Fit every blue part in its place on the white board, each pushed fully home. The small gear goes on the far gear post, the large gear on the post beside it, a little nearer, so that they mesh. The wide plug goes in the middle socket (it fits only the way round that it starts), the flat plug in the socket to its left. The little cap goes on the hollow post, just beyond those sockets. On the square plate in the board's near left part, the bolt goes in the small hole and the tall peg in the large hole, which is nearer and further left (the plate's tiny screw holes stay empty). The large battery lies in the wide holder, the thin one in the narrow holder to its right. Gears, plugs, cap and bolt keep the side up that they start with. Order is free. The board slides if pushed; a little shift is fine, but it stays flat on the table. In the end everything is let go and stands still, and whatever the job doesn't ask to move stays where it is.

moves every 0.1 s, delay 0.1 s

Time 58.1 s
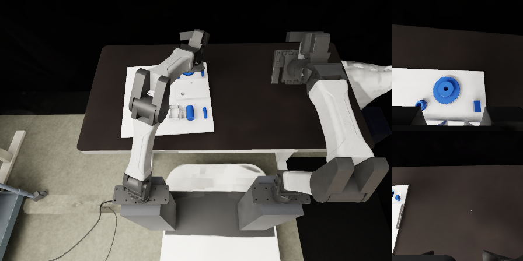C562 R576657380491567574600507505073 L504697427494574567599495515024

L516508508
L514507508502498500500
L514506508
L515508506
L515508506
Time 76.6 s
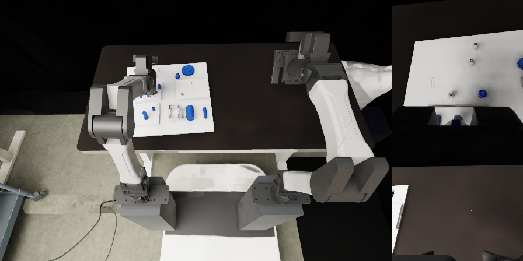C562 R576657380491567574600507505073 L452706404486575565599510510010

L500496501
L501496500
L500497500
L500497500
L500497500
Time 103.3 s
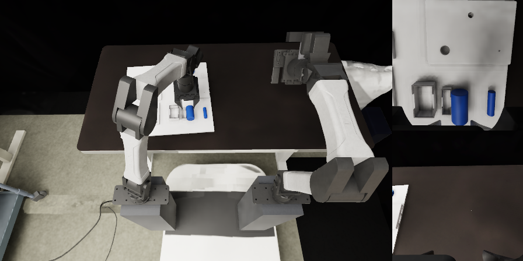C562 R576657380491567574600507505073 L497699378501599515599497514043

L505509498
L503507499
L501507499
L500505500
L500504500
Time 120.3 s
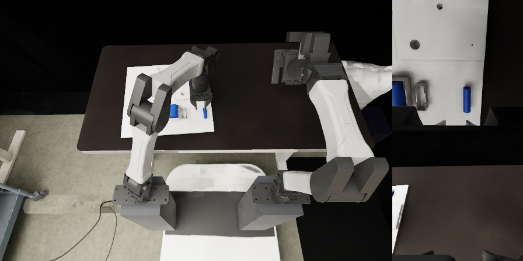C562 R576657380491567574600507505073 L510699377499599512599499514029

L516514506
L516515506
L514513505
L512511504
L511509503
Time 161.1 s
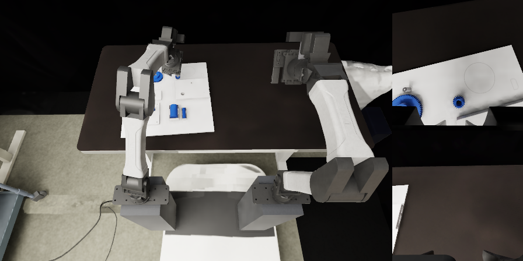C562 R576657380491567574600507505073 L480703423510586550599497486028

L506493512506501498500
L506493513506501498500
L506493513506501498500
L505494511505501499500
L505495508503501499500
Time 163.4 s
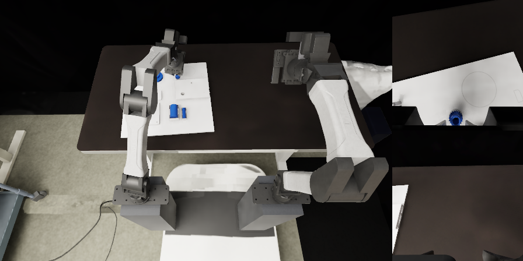C562 R576657380491567574600507505073 L482708428511584552599496485028

L500502504
L500501503
L499502501
L499503499
L499503499
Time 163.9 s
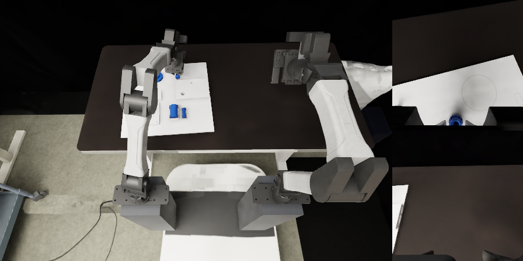C562 R576657380491567574600507505073 L483708430512583554599496485028

L499503498
L499504498
L499504497
L499504497
L499504497
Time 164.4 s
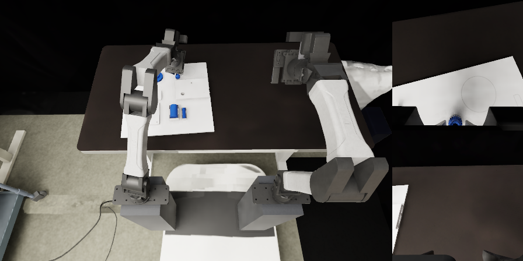C562 R576657380491567574600507505073 L483708430512583555599496485028

L499502498
hold
hold
hold
hold
L499499500500500500472
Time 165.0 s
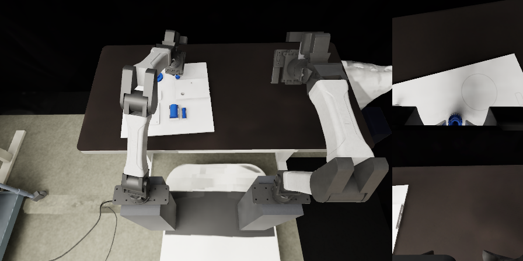C562 R576657380491567574600507505073 L483709429512583554599496485022

L500499500500500500472
L500499500500500500484
L500499500500500500489
L500499500500500500489
L500499500500500500489
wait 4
L500495500
L500491500
L500482500
L500474500
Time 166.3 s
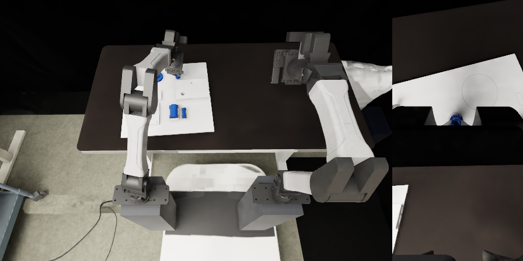C562 R576657380491567574600507505073 L482708429511584553599496486012

L497465503501499500490
L494459506503498500490
L485461508504494499490
L476466508504491499490
L467473510504488499490
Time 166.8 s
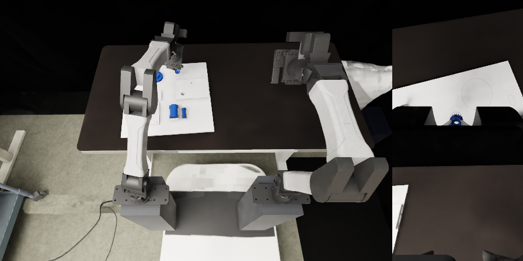C562 R576657380491567574600507505073 L481700431510584554599496489012

L456475515506484500490
L453476519508483500490
L456479519509483500490
L471480516508488500490
L477483517509490499490
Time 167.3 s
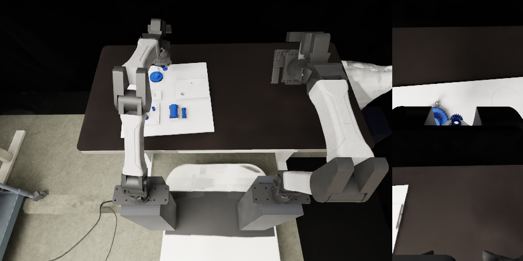C562 R576657380491567574600507505073 L465699435498582557600497508012

L480487516509491499490
L484488516508493499490
L487495512507495500490
L488501509505496500490
L489504507504496500490
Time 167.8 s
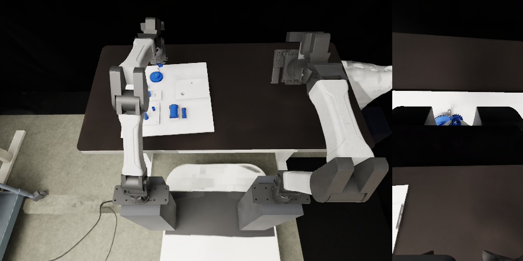C562 R576657380491567574600507505073 L462698439495579561599496514012

L490505505503497500490
L491503506503497500490
L492504505503498500490
L493506505502498500490
L493508504
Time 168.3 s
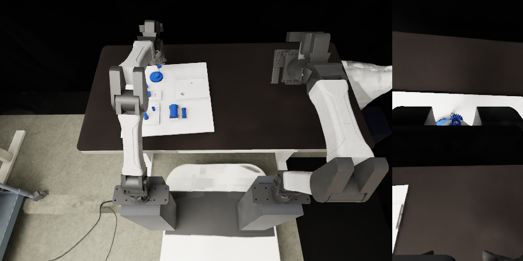C562 R576657380491567574600507505073 L461700439494578562599495515012

L494505504
L494505503
L494505502
L494506502
L494505502
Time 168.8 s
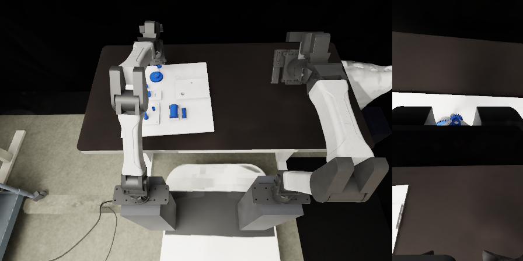C562 R576657380491567574600507505073 L461700440494578563599495515012

L493505502
L494505501
L496504501
L498503500
hold
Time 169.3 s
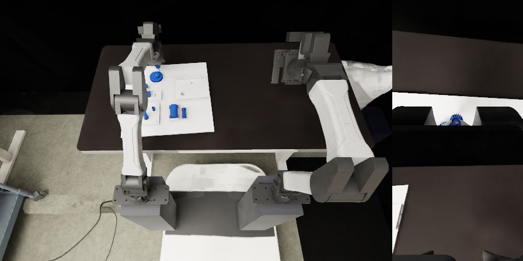C562 R576657380491567574600507505073 L459702440493578563599495517012

L501498501
L502498501
L501498500
L501498500
hold
L501498500
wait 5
L502501500
L503503499
L503506499499501500490
L501508498
L500508499498500500490
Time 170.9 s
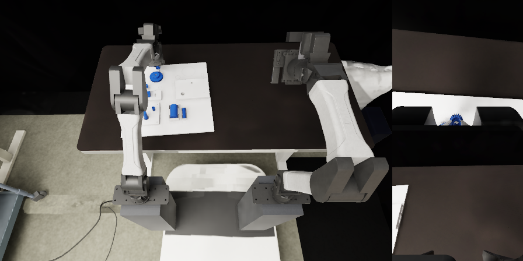C562 R576657380491567574600507505073 L459703440493578563599495517012

L500510499
L500512499
L500514499497500500490
L499513500497500500490
L499513500
L500509500
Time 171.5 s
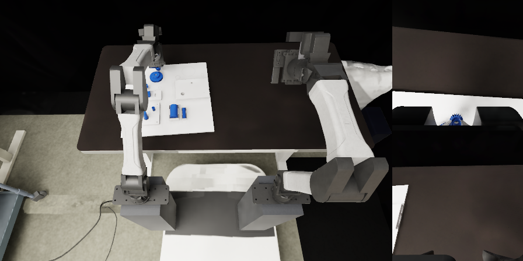C562 R576657380491567574600507505073 L459705440493578562599496517012

L501507499
L501507499
L500506499
L500506499
L500505499
L501502498
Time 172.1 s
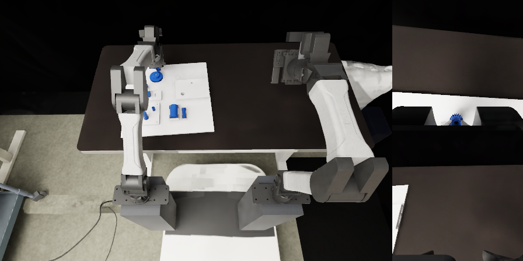C562 R576657380491567574600507505073 L459707441493579561598496517012

hold
L500499498
L500499498
hold
hold
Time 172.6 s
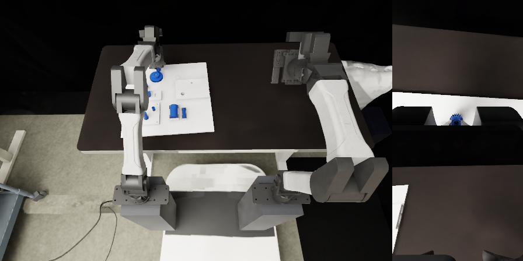C562 R576657380491567574600507505073 L459707441493579561599496517012

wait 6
L499503500498500500490
L498506501497500500490
L498508501496500499490
L499508501496500499490
L500508501496500499490
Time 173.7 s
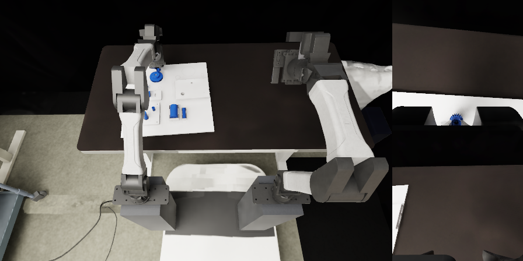C562 R576657380491567574600507505073 L459707441493581558599497517012

L500507501495500499490
L500507501495500499490
L500508501497500499490
L500508501
L500509501
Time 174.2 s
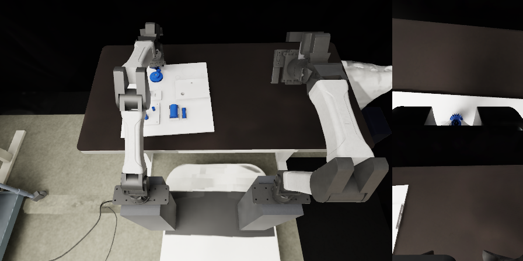C562 R576657380491567574600507505073 L459708441493584554599497517012

L500510500499500499490
L500510500
L500510501
L500510501
L500510501
L500508500
L500506500
L500506500
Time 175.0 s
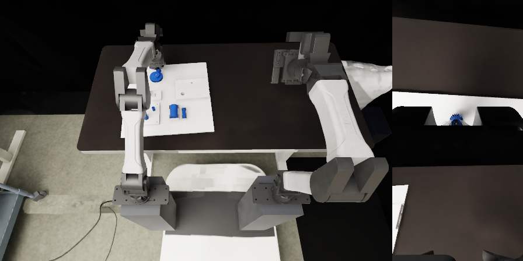C562 R576657380491567574600507505073 L459709441494584554599497517012

L500506500
L500506500
L500506500
L500506500
L500506500
L500498500501500500490
L500491501
L500491501502500500518
L500491501502500500518
L500491501502500500518
L499490502
L499487503
L500486503
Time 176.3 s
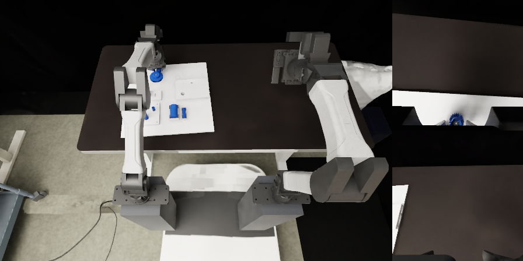C562 R576657380491567574600507505073 L459710440494585553599496517030

L500487502
L500487502
L501483501
L503477500501500500500
L503469497
L503461496
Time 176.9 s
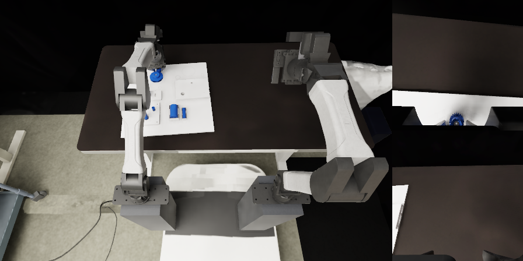C562 R576657380491567574600507505073 L459709440494585552598497517030

L501454495503501500500
L501446494504501500500
L500443495505501500500
L501444496506501500500
L501450494506502500540
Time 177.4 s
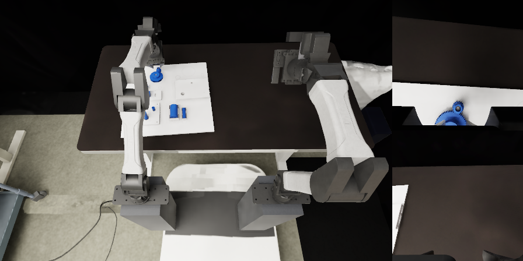C562 R576657380491567574600507505073 L459698437494585552598497517030

L501457490505502500540
L500460485505502500530
L500464479505502500509
L500466473505503501500
L500465472507504501500
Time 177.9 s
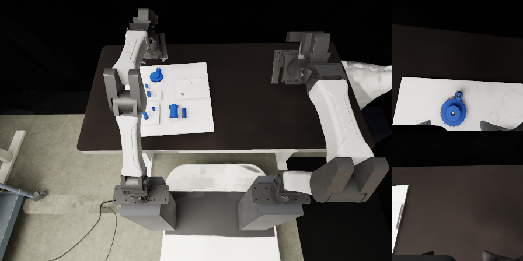C562 R576657380491567574600507505073 L459686427495584554599496516073

L499463472510504501500
L499463471512505501500
L499468482511504501500
L499469482511504501500
L499471481512504501500
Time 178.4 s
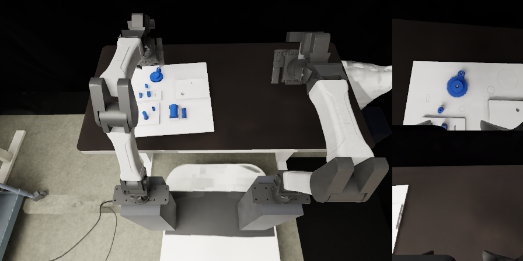C562 R576657380491567574600507505073 L459677414496580560599495513073

L498478478509504501500
L498474474509504501500
L497469476511504501500
L498473476510504501500
L498473473510504501500
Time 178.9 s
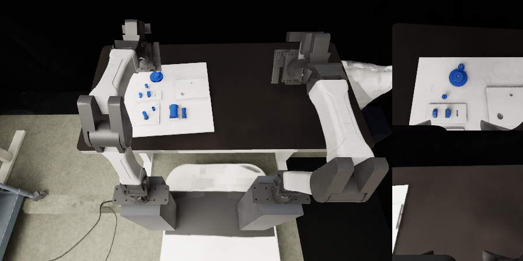C562 R576657380491567574600507505073 L458670400497576565599495510073

L498473473510504501500
L498479478508504501500
L498480480507504501500
L499483483506503501500
L499487483505503501500
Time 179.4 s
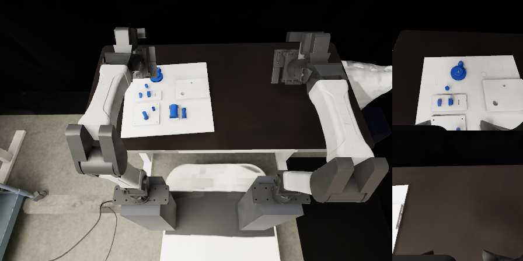C562 R576657380491567574600507505073 L457663389499570571600494507073

L499490489504503501500
L499491490503503501500
L499493491502502501500
L500494490502502501500
L500493490502502501500
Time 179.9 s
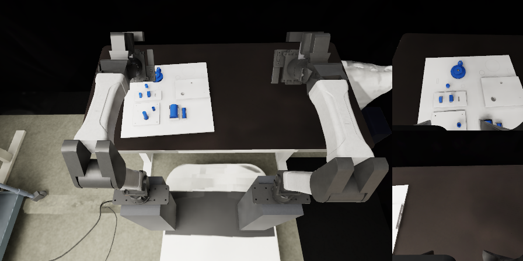C562 R576657380491567574600507505073 L457661386500568573600494505073

L499494491
L499494491
L499496491
L499496490500502501500
L499497492
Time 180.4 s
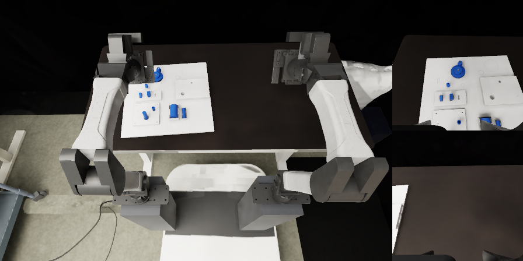C562 R576657380491567574600507505073 L457659383500567574600494505073

L500498495
L500499497
L500500498
L500500498
L500500498
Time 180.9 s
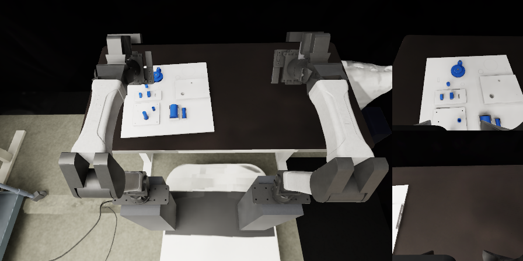C562 R576657380491567574600507505073 L457659382501567575600494504073

L500500498
hold
hold
hold
hold
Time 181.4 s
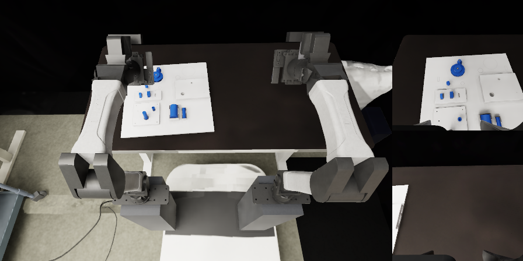C562 R576657380491567574600507505073 L457659382501567574600495503073

hold
hold
hold
hold
hold
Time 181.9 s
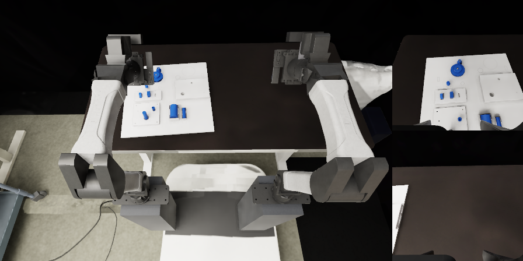C562 R576657380491567574600507505073 L457659382501567574600495503073

hold
hold
hold
hold
hold
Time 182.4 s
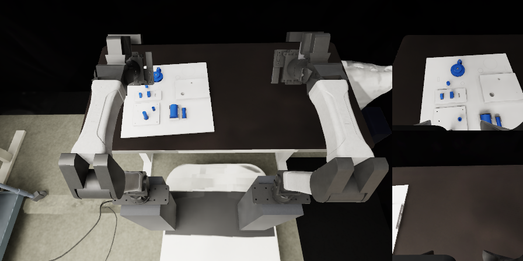C562 R576657380491567574600507505073 L457659382501567574600495503073

hold
hold
hold
hold
hold
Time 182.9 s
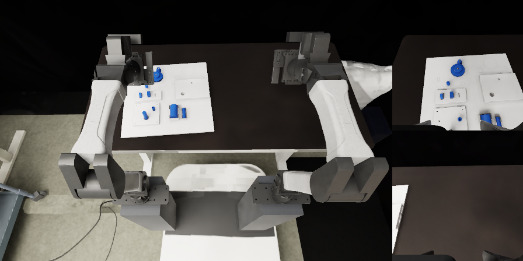C562 R576657380491567574600507505073 L457659382501567574600495503073

done
